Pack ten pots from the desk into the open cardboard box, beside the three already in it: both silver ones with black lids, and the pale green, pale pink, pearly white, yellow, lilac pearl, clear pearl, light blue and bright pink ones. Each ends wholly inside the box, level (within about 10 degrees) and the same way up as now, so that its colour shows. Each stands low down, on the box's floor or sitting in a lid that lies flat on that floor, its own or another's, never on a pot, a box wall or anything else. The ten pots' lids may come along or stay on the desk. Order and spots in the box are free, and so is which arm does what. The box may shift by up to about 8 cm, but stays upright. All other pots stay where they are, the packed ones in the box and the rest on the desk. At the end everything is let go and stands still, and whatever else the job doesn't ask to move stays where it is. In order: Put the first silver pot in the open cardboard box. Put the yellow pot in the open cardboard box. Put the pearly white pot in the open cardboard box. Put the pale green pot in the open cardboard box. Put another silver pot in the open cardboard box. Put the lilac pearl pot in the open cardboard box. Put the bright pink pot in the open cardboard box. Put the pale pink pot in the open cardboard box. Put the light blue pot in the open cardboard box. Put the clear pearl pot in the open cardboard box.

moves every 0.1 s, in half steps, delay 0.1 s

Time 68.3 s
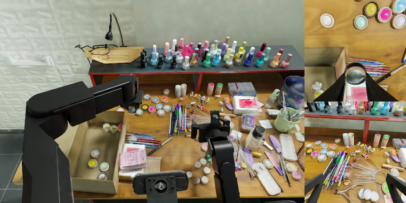C549 R549676379491532594600499510099e571705272 L473681397499600509600501495032e423609343

L504488496
L504488496
L502490498
L498492500
L494496500
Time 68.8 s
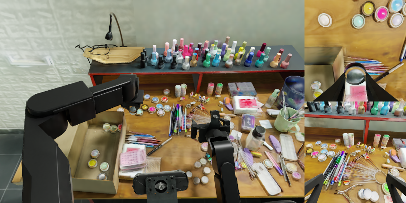C549 R549676379491532594600499510099e571705272 L474680397500600509600500494032e423609343

L496498500
hold
hold
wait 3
L489490485
L478480470
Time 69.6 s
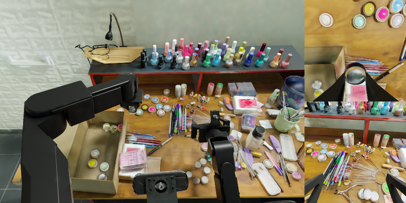C549 R549676379491532594600499510099e571705272 L473679396501600509600500495032e421608342

L464476453
L458480446
L461490439
L463496439
L463502439
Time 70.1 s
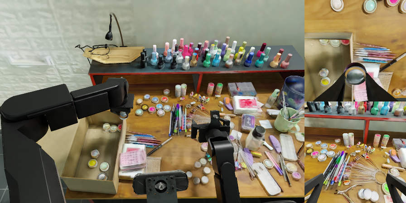C549 R549676379491532594600499510099e571705272 L464675385500600508600500496032e410605336

L461508439
L463516439
L463524439
L463532439
L463540437
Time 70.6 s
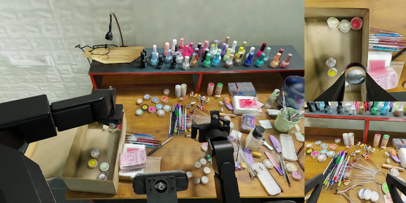C549 R549676379491532594600499510099e571705272 L455676372501599510600500495032e397606328

L461544435
L461542437
L461544439
L461544439
L459548436
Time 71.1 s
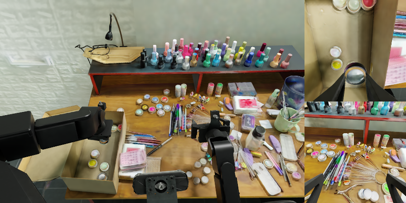C549 R549676379491532594600499510099e571705272 L446682359502599510600499495032e387610319

L459548436
L461550439
L463550441
L463554441
L463556441
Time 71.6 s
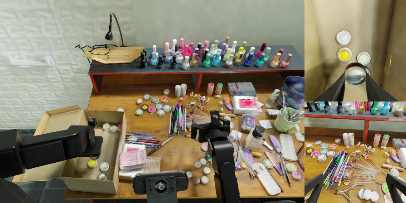C549 R549676379491532594600499510099e571705272 L437691347501599510600499496032e379615309

L475540458
L483540466
L488542477
L481550466
L482536474
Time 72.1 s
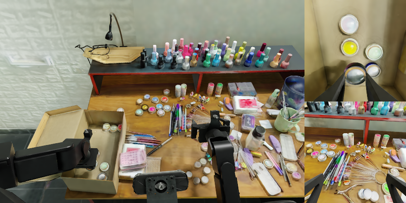C549 R549676379491532594600499510099e571705272 L433700340502599510600499495032e375619304

L489530487
L494532496
L493536491
L490534495
L490532499
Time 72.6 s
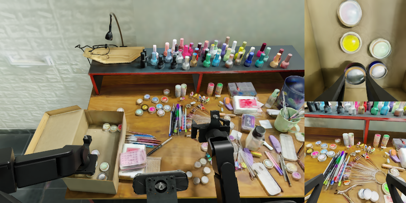C549 R549676379491532594600499510099e571705272 L432704338502600509600498495032e374622302

L490532499
L492532497
L494530500
L496526498
L496520500
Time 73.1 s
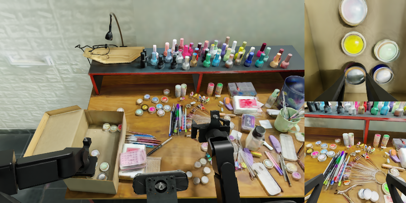C549 R549676379491532594600499510099e571705272 L431708337502600509600498496032e374624302

L496516500
L496516500
L496516500
L496516500
L498512500
L500506502
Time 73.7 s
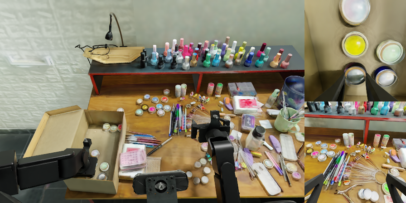C549 R549676379491532594600499510099e571705272 L431710337501600509600499496032e375624303

hold
hold
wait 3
L500500500500500500517
L500500500500500500517
L500500500500500500516
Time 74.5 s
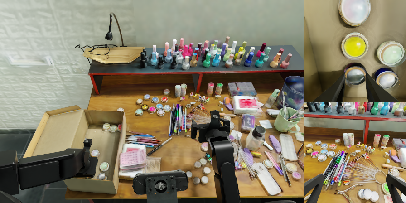C549 R549676379491532594600499510099e571705272 L431710337501600509600500496038e375625303

hold
hold
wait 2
L500478500
L500458500
L511424509
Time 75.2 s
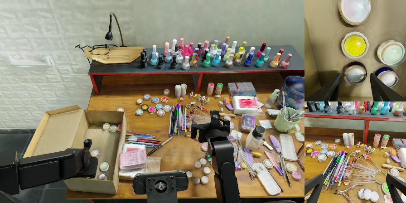C549 R549676379491532594600499510099e571705272 L431710337501600508600500496047e375624303

L522396520504502496500
L541398537508504495500
L554406551512506497500
L564430551510508497500
L564444549510508495500
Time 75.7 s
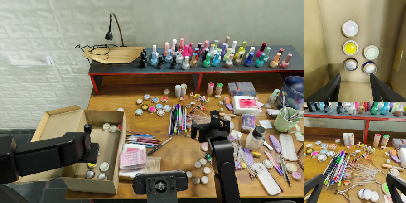C549 R549676379491532594600499510099e571705272 L436691345500599511600501495047e377615308

L553458544508504497500
L548462552508502499500
L549466558510502497500
L549468560510502497500
L545474558510500499500
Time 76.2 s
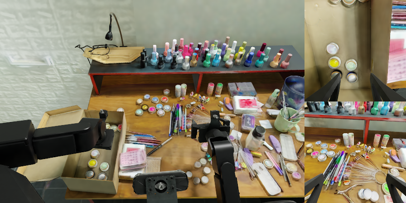C549 R549676379491532594600499510099e571705272 L449684355502599517599500490047e387613319

L549472560512502499500
L551476558510502497500
L549476560512502497500
L549480564512502497500
L549484562512502497500
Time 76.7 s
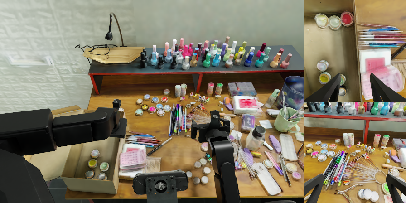C549 R549676379491532594600499510099e571705272 L461682367503597523599500488047e397614329

L549488564512500497500
L549492562512502497500
L549498560512502499500
L548504556510500499500
L548512554508502497500
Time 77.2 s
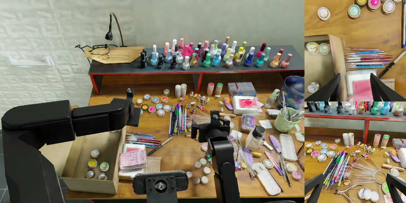C549 R549676379491532594600499510099e571705272 L474681382505594533599500484047e409615336

L546514554508502497500
L542516556508498497500
L544518554508500497500
L546520552508500497500
L542522552506500498500
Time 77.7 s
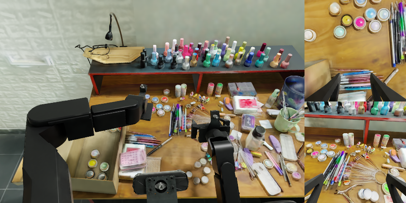C549 R549676379491532594600499510099e571705272 L486686394508591540598500481047e421620342

L540524553506500498500
L538526555508498497500
L536534549506498498500
L536536547504498498500
L519518532
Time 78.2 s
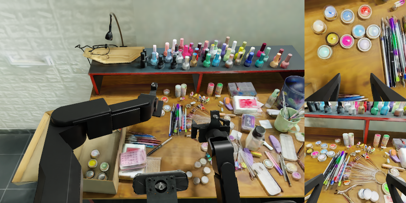C549 R549676379491532594600499510099e571705272 L497694405510589545598500478047e433626345

L512520527502496498500
L512522529504498498500
L514530529
L517516513
L507512511
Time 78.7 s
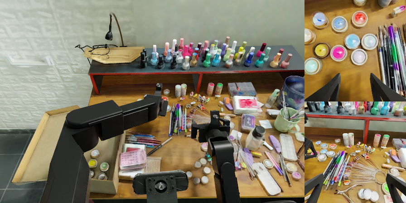C549 R549676379491532594600499510099e571705272 L502700411511588547598500478047e441630346

L497514514502500498500
L497520512
L504518504
L508512505
L507510507
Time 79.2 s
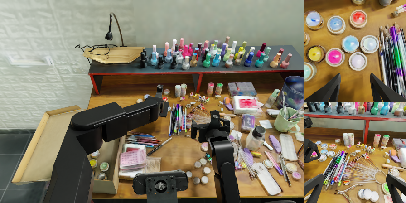C549 R549676379491532594600499510099e571705272 L503704413511587547598499478047e444633346

L503512506
L500510506
L500504504
hold
L500498502
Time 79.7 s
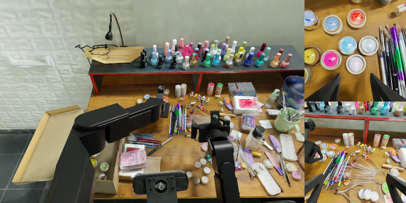C549 R549676379491532594600499510099e571705272 L504706414512587547598499478047e446635346

L500496502
L502506502
L504514500
L502522500
L504522502
L501516512
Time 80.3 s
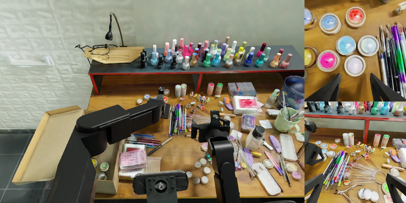C549 R549676379491532594600499510099e571705272 L505709414512587548597499478047e448636345

L501510518
L500504522
L500502522
L499502516
L497500508
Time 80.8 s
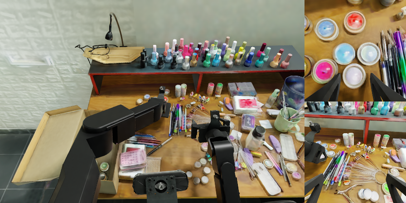C549 R549676379491532594600499510099e571705272 L506711418512587548597498478047e452637345

L498500504502498500478
L500500502502500500478
L500502498500500500487
L500500498500500500493
L500500498498500500493
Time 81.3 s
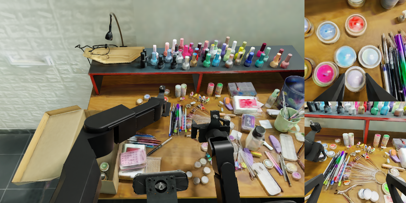C549 R549676379491532594600499510099e571705272 L506711419512587549598499478032e453637345

L500500498498500500493
L500482500500500500469
L500466500
L495440492
L487416487502500498490
L464398479
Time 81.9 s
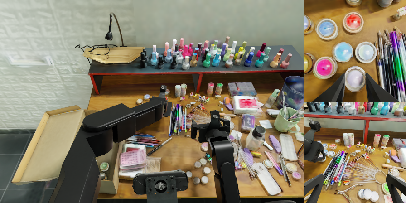C549 R549676379491532594600499510099e571705272 L506707417510587548598500479032e450634346

L457398466502498498490
L460406451
L464410445500504496490
L466424445500502496490
L464434453
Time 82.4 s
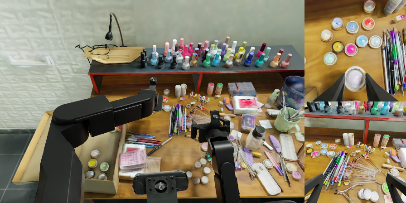C549 R549676379491532594600499510099e571705272 L494687408507587549599501483032e433623345

L483460468
L495476484
L502486494
L502486496
L500488498
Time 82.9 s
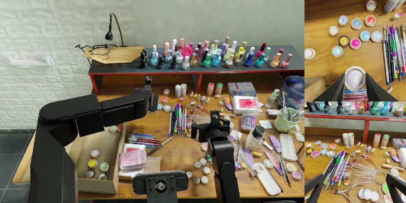C549 R549676379491532594600499510099e571705272 L491682403508587549598501482032e426620344

L500486498
L498488500
L496492502
L494498502
hold
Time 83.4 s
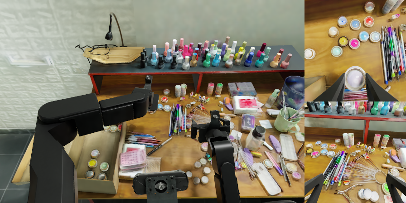C549 R549676379491532594600499510099e571705272 L491680403509587549598500482032e426619344

hold
hold
hold
L487488487500498500490
L474478474
L461472461500498498490
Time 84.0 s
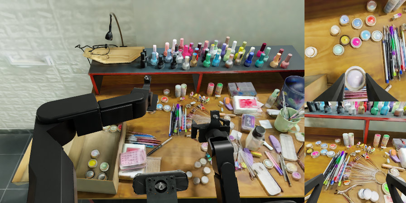C549 R549676379491532594600499510099e571705272 L489679402508587549599500483032e424618343

L456472454
L458478446500500500490
L458482444500498500490
L461490443
L458496444500500500490
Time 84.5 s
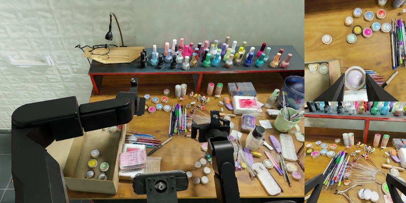C549 R549676379491532594600499510099e571705272 L477674391506587549599500487032e411615337

L454500446
L456504444500500500490
L455510442500498500490
L455514442
L457520442498500498490
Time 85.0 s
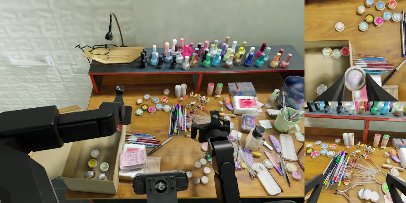C549 R549676379491532594600499510099e571705272 L464672379505586550600500490032e398615330

L455526442498498500490
L454530444
L458532444498500500490
L458544446498498500490
L460552451
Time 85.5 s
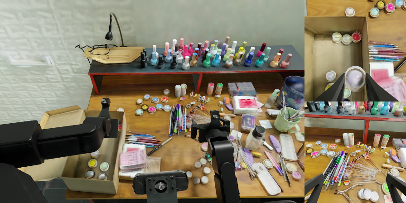C549 R549676379491532594600499510099e571705272 L453677367504586550600499493032e387618320

L469564457496498500490
L475572466
L484580473
L484582479498498502490
L485580487
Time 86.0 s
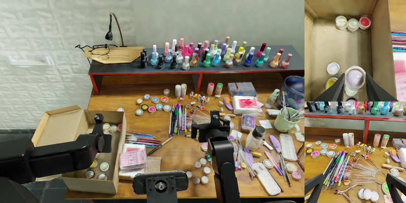C549 R549676379491532594600499510099e571705272 L447690360505586551600498494032e382627312

L483574493496496504490
L484562499498496504490
L488542501
L490540499
L494536502
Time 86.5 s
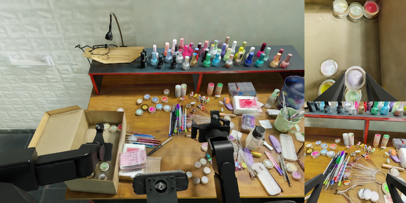C549 R549676379491532594600499510099e571705272 L446701358505586551600498495032e382634310

L494540498
L496536500
L496534500
L498532500
L500532498
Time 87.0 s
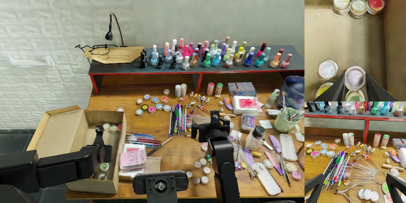C549 R549676379491532594600499510099e571705272 L445705359504586551600498496032e382637309

L502532500
L502528498
L504520500
L506516500
L506516500
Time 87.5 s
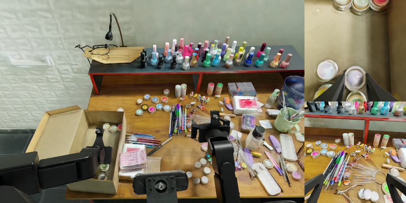C549 R549676379491532594600499510099e571705272 L444708358504586550600498496032e382638309

L506516500
L504516500
L504514498
L500508498
hold
hold
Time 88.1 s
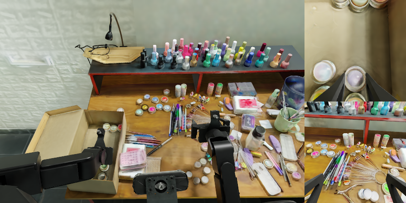C549 R549676379491532594600499510099e571705272 L445709359503587550600499496032e383639310

hold
L500500500500500502514
L500500500500500500513
L502498500500500500512
hold
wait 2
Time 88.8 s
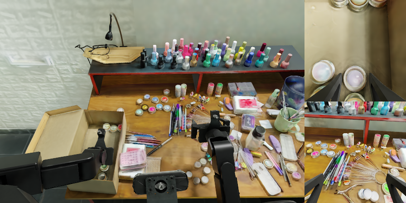C549 R549676379491532594600499510099e571705272 L445710358503587550600499496043e383639310

hold
L500476500
L500456500
L508418505
L510394505
L517380513506502497500
L519378518506498498500
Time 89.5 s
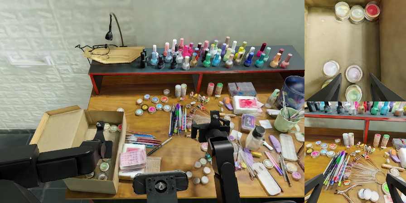C549 R549676379491532594600499510099e571705272 L446696360502587549600500496043e383631313

L535388537508498499500
L558400553510502497500
L566436554506502497500
L549460558506496498500
L537480559504494500500
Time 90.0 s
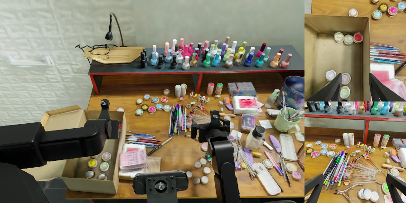C549 R549676379491532594600499510099e571705272 L455675369501585553600500498043e390620323

L541482562506494500500
L543486564506494498500
L545490564506494498500
L541498564504492500500
L543504564504494500500
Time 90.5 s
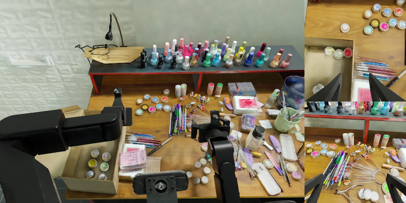C549 R549676379491532594600499510099e571705272 L466674382499583555600500502043e403620332

L543508564506494500500
L539512561506492498500
L537518559506492498500
L537530557504494500500
L536536553502494500500
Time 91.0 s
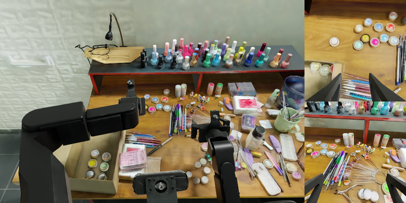C549 R549676379491532594600499510099e571705272 L477676396497580559600499506043e416623340

L534536555504492500500
L534540553502492500500
L534544551502492500500
L530546551504494500500
L526550546502494500500
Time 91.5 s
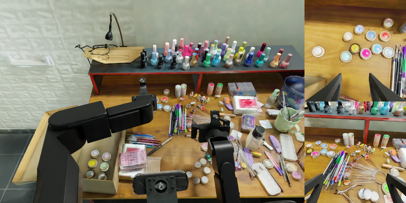C549 R549676379491532594600499510099e571705272 L488684408495578562600499508043e431630344

L521558542500492500500
L519554538502492500500
L508538525500494502500
L501536516
L497532518502496500500
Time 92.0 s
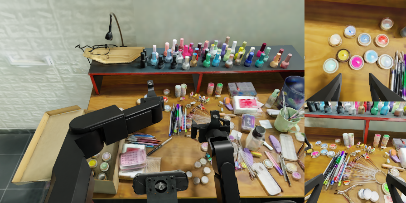C549 R549676379491532594600499510099e571705272 L494695416494578563599499511043e442637345

L501540512
L506538504
L503520506
L500514506
L496516504
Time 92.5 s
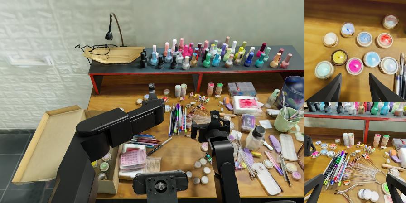C549 R549676379491532594600499510099e571705272 L495701419493577563599499512043e446640344

L498522500
L500522498
L500518500
L500514500
L500510500
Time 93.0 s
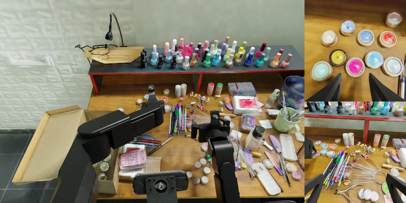C549 R549676379491532594600499510099e571705272 L495705419493577563599499512043e447642344

L500504500
hold
hold
L502508500
L502518500
L500524500
